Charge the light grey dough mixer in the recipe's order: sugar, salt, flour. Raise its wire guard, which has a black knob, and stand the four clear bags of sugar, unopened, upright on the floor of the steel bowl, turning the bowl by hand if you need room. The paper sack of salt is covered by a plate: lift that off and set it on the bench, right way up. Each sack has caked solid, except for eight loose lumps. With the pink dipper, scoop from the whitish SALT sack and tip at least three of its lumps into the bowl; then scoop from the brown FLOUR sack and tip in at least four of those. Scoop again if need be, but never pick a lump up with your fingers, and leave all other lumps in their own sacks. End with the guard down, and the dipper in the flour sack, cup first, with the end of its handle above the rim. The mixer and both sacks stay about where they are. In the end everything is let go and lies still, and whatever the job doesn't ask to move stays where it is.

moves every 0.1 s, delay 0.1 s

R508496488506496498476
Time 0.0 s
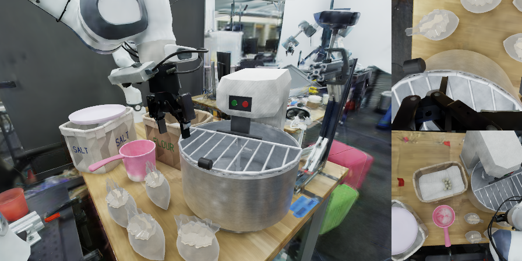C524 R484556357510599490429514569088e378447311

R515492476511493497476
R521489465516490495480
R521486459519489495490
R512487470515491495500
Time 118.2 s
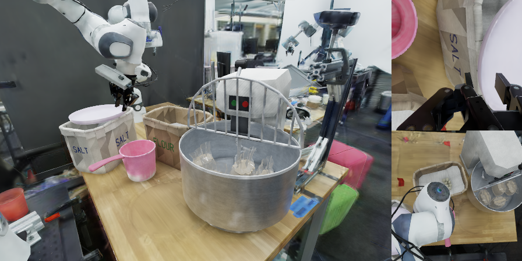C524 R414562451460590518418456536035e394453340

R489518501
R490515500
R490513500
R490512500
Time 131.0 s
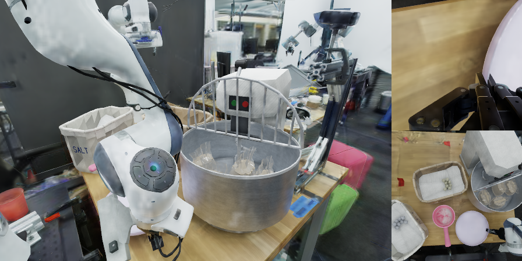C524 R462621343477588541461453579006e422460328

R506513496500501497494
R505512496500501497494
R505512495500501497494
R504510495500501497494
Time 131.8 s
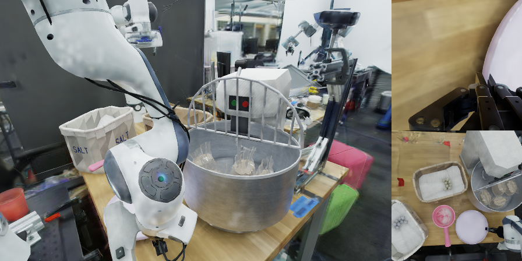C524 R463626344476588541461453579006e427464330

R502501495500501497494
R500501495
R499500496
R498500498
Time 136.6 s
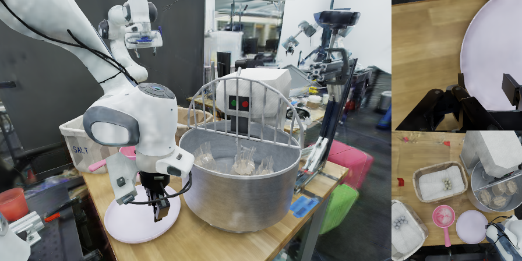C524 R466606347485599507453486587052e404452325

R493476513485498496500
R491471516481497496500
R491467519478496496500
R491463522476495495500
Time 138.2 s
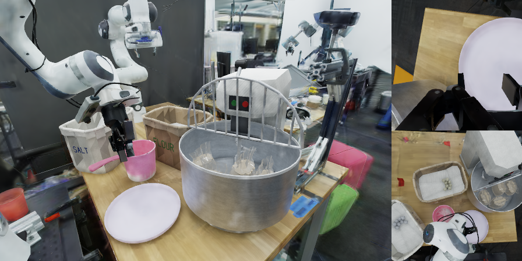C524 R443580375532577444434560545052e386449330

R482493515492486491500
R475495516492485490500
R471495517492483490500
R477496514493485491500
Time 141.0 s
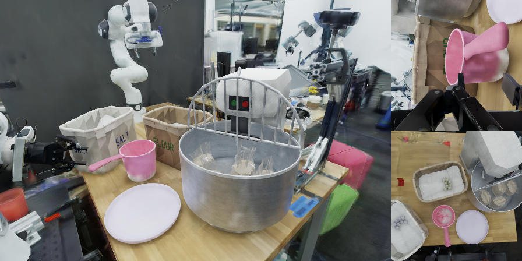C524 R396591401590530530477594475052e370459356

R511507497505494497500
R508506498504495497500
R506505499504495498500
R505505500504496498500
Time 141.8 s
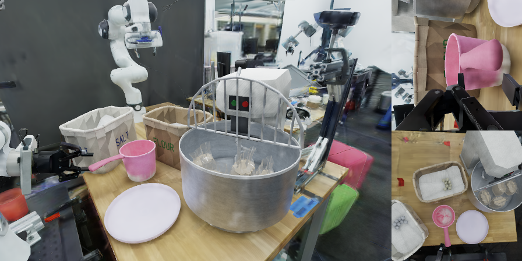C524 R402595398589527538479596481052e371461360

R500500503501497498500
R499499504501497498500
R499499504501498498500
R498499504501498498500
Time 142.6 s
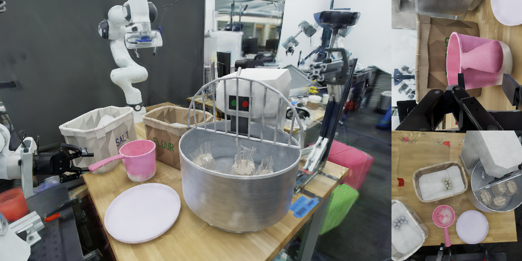C524 R402595398588525540481596481052e371462361

hold
hold
hold
hold
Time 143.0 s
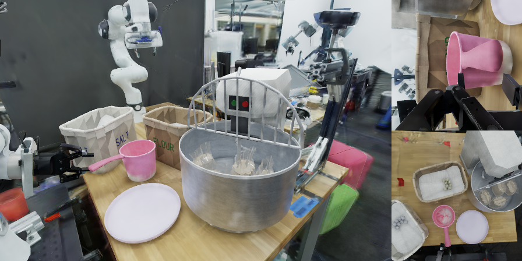C524 R402596398588525540481596481052e371462362

hold
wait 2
R510501499501500498500
R518501498502500498500
R522503497503499497500
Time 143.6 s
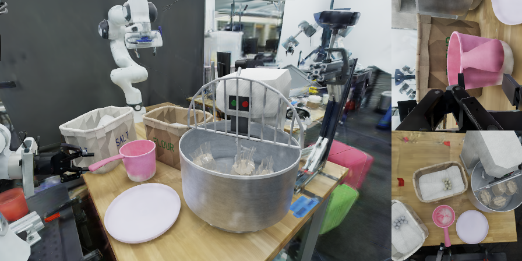C524 R403595399588524540482597482052e371463362

R517503496
R515503495
R513502496
R513501496502499499500
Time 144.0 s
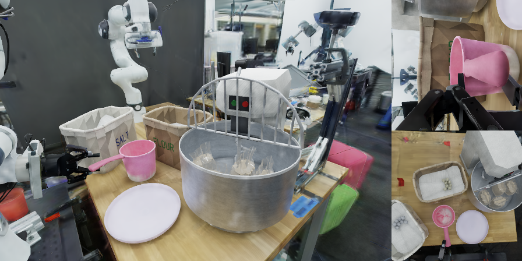C524 R408596398589521541485597484052e372465365

R514500496
R514501495
R513502495502500500500
R513501495
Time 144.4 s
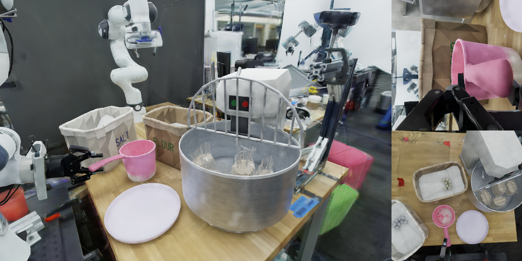C524 R411596398589519542486598485052e373466366

R511501496
R508501496
R505500496
R504500496
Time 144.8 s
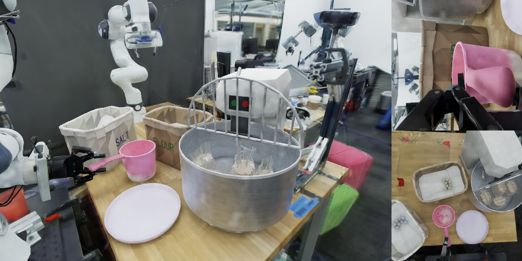C524 R413597398589518542487598486052e373466367

R504500496
R504500496500499500460
R503500496500499500460
R502499497500500500460
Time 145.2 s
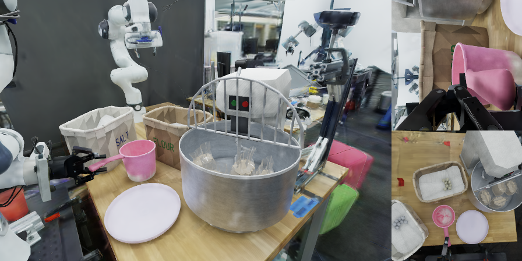C524 R414597398589518542487598486043e374466367

R500499498500500500462
R498501499500500501471
R495508498498500503474
R495508497498500503474
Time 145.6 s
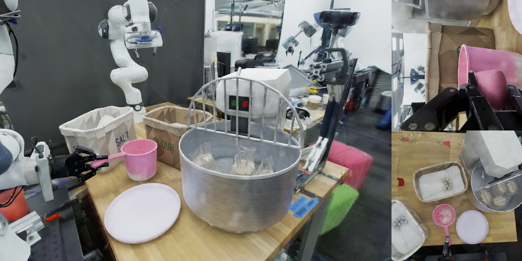C524 R415595398589515543489599488026e374466367

R495508497497500503474
R495508497497500503490
R496508498497500503490
R496508498498500503490
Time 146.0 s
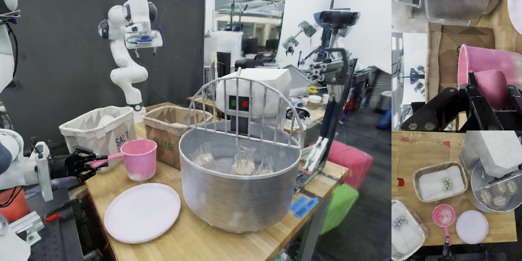C524 R415595398589515543489599488026e374466367

R496508498498500503490
R496508498498500503490
R497509498498501503490
R497509498498501503490
R497509498498501503490
R497509498498501503490
R497509498498501503490
R497509498498501503490
R497509498498501503490
R497509498498501503490
R497509498498501503490
R497509498498501503490
R497509498498501503490
R497509498498501503490
R500496501498501503490
R503483504498501503490
R504471506497501502490
R505460508497500500490
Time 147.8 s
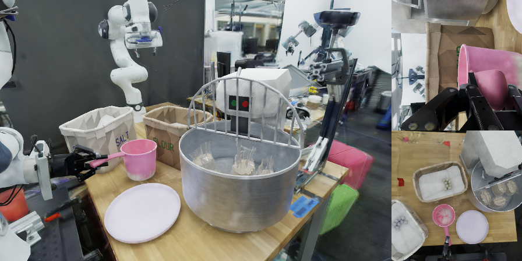C524 R415594398589517543487598488025e374464364

R494446506494500492490
R484435502492500486476
R474429497491501480477
R469423496492501476477
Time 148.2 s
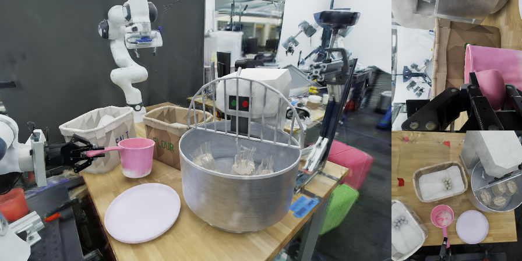C524 R412584400589518542490597480023e373456351

R467418496492501473477
R467417495492502472490
R467415496490502473490
R467413497489503476490
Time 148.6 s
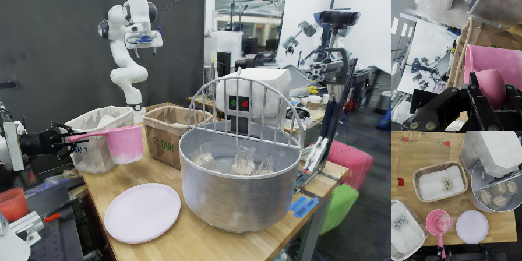C524 R401568399590504544511594469023e367452340

R477430497493504482490
R481431498494504487490
R484431498493504490490
R484428501491505493490
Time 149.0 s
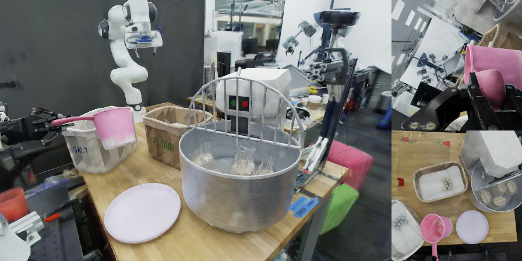C524 R393553400589496545525587458023e366450326

R482426502489504497490
R483425504489504501490
R486426505488504504490
R490427508487505508490
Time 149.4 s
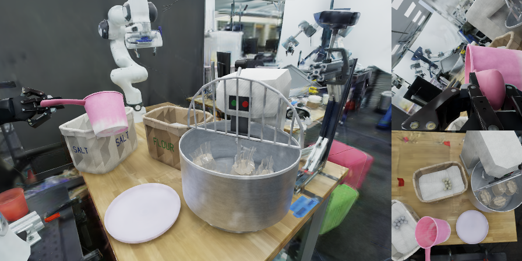C524 R387538404589499545528580447023e368449306

R493429510486506511490
R497431515484506514490
R500434519482506517490
R503439524481506519490
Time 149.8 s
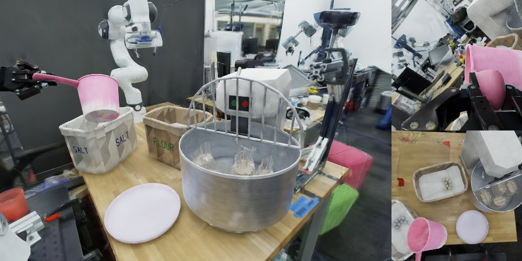C524 R383520410589514543520573435023e373452290

R506444527481507521490
R508451530481507522490
R510457533480507522490
R510465536480507522490
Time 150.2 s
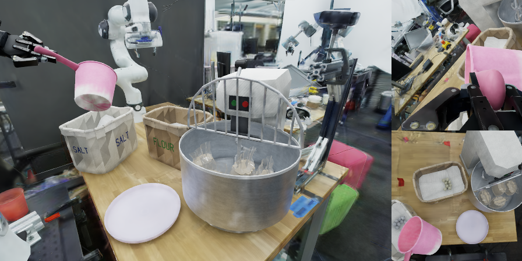C524 R384504420585537537506564423023e377452289

R510471539480506522490
R506482531484506517490
R505487533483505517490
R504490534481505518490
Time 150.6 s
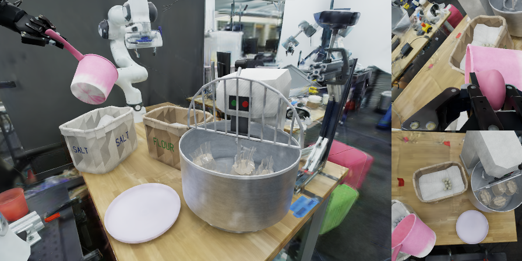C524 R388495431577557529494552415023e377449299

R505493538479506521490
R506495542478506522490
R502505543478506522490
R497514543478505521490
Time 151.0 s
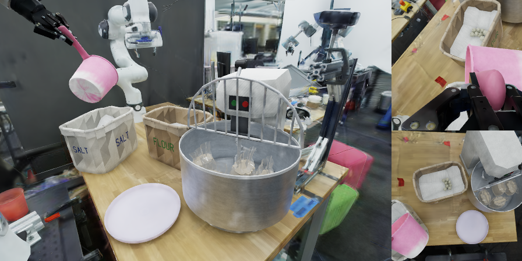C524 R390494443565573519484537409023e376448314

R494515533481504517490
R490520529483503516490
R487523526484503516490
R486523523484503516490
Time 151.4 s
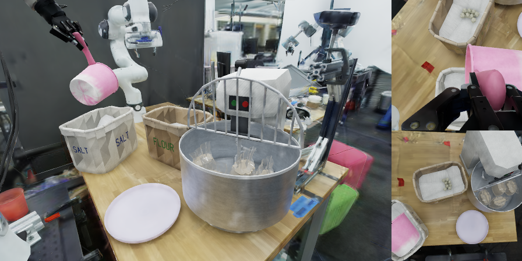C524 R390500455553584507478522405023e376449332

R489515514487503512490
R490513511488502511490
R489511507489502510490
R489510505489501510490
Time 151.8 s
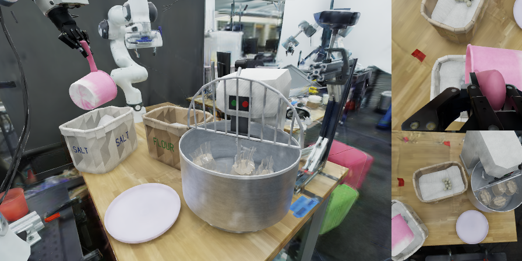C524 R389507463544590500476512404023e377453344

R489509503489501509490
R490508501490501508490
R490506500491501507490
R490504498491501507490
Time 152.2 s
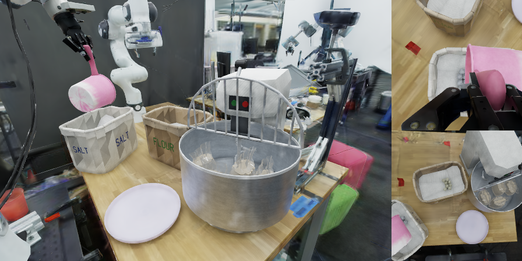C524 R388511467539592496475507403023e377456351

R490503497491501507490
R490503496492501507490
R491503496492501506490
R491501493492501505490
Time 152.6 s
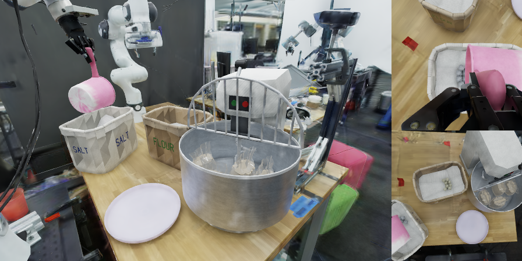C524 R388513469536593494475504403023e377458355

R491499491493501504490
R491497490493501504490
R491496489494501504490
R491496488494501504490
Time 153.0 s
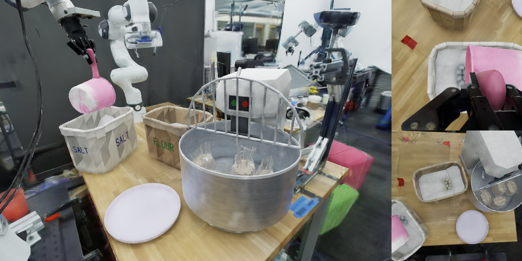C524 R388514470535593493474502403023e377459356

R491496488494501504490
R493497489494501503490
R495498491495500501490
R497500494497500500490
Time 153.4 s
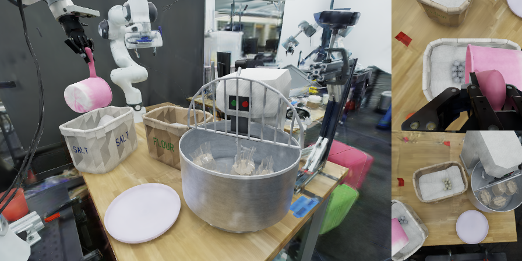C524 R386513468532594490474498403023e377459357

R498501497
R500501498
hold
hold
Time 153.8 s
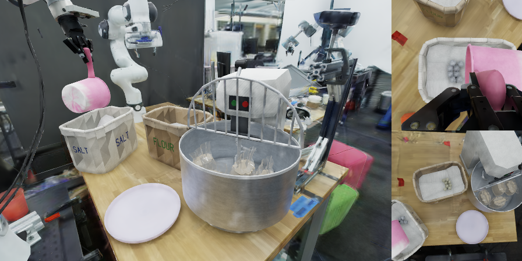C524 R385513467532594488474496403023e377460358

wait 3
R500515499497500501490
R500530498494499502490
R500535498493499502490
R502543499492499502490
R503547499493499502490
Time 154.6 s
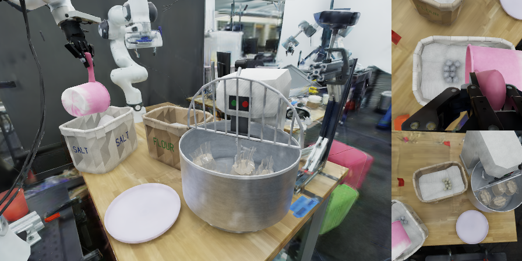C524 R385519467531594483475491404023e377461360

R503543499494499502490
R502545500496499502490
R502547502498499502490
R501544502499500502490
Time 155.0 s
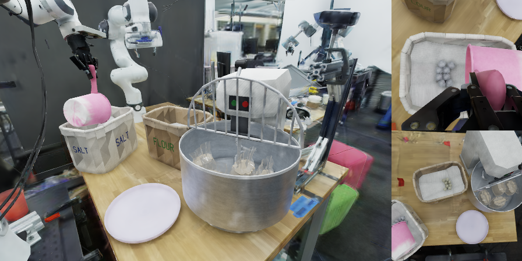C524 R385532467530592477475484405023e377464364

R501546502
R501547502500500502490
R500543502
R500539502
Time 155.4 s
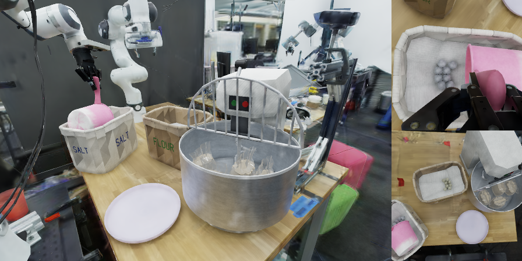C524 R386545468530592475476481405023e378466367

R499533501
R499528500
R499524501
R499521502502502500490
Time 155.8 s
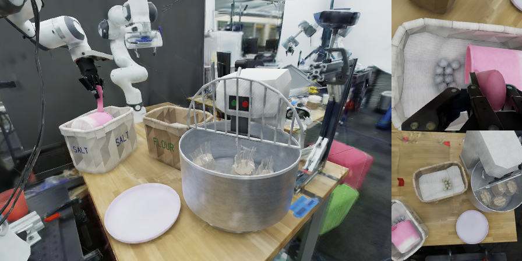C524 R386554468529592474477480405023e378468369

R500515506502502500490
R501510510502502500490
R503506516504502500490
R504504521505502499490
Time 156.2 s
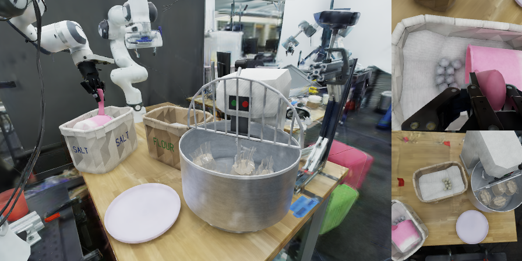C524 R386557469529592474477480405023e378469371

R505504526506502499490
R507503529507502498490
R508503531508502498490
R510503532508501497490
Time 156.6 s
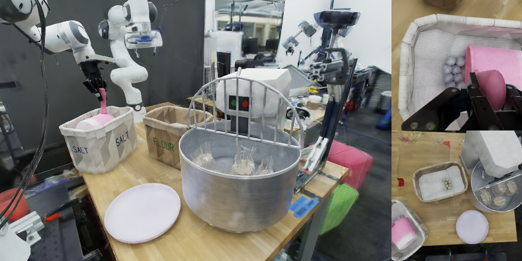C524 R387557474528593477477483404023e379471373

R509498525510501496490
R507494519513501495490
R505490510515502494490
R503486501516502494490
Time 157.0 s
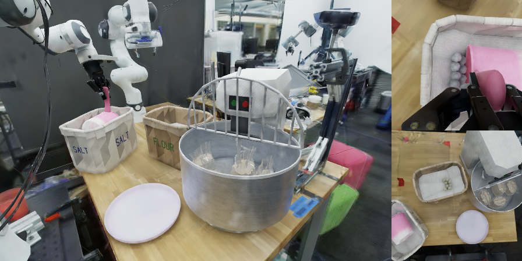C524 R388557481529594484476491403023e379472373

R502484493517501493490
R500483490518501494490
R500485487519500493490
R500487485519500493490
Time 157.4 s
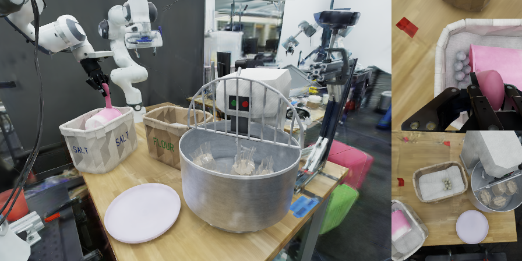C524 R389552483533594497475505403023e379466367

R499489484519500493490
R499490485519500494490
R499492487517500495490
R500493489516500495490
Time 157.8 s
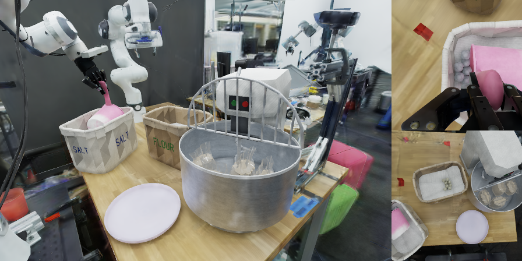C524 R388549481537592511476521405023e378459358

R500494492514500496490
R500495494513500496490
R500496496511500497490
R500496497511500497490
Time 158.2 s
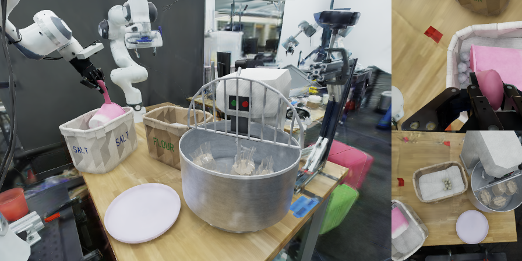C524 R388547479540589519476531408023e378456352

R500496497511499497490
R500496497512499497490
R499495493514499496490
R497495489517499496490
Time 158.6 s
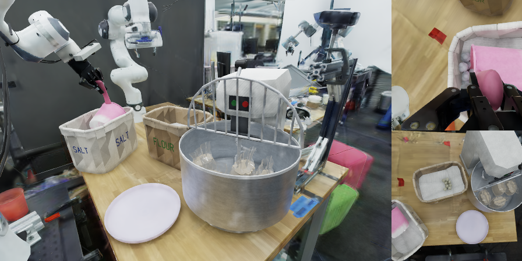C524 R388547478542588524476536410023e378455349

R495495484518499496490
R494498478518499496490
R492498473518499496490
R491495470519498496490
